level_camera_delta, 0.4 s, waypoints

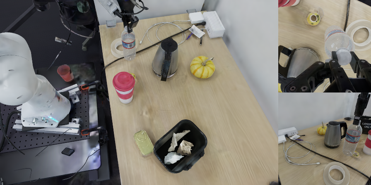R -46 558 604, 1 100 -1, -56 1 83, 28. Camera 822, 0 89 46, 100 0 0

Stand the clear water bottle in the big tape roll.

R449527609500480501472
